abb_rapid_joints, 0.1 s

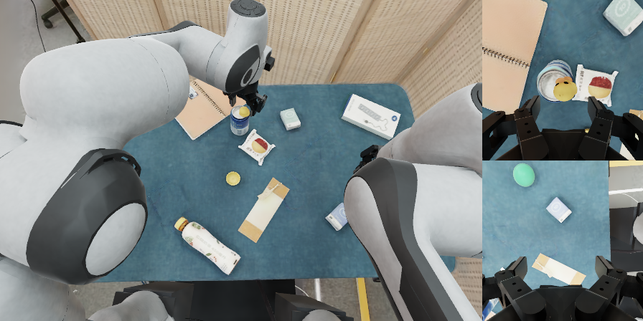R joints 0 -41 1 -154 0 113 46, 329 -244 308, 1 -1 -100, -100 0 -1, 85. L joints -8 26 -13 -102 7 126 -44, 611 30 166, -2 1 -100, -43 -90 0, 60. Camera 160 3 840, 38 2 -93, 10 -100 2
T_ROB_R: MoveAbsJ [0.3,-41.3,1.0,-153.9,0.3,113.1,45.8], vmax, fine, tool0;
T_ROB_R: g_MoveTo 84.9;
T_ROB_L: MoveAbsJ [-7.8,26.2,-13.4,-101.7,7.5,126.1,-43.9], vmax, fine, tool0;
T_ROB_L: g_MoveTo 59.5;

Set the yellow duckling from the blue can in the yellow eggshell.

T_ROB_L: MoveAbsJ [-8.6,28.3,-12.6,-101.1,7.7,128.7,-47.5], vmax, fine, tool0;
T_ROB_L: g_MoveTo 59.8;
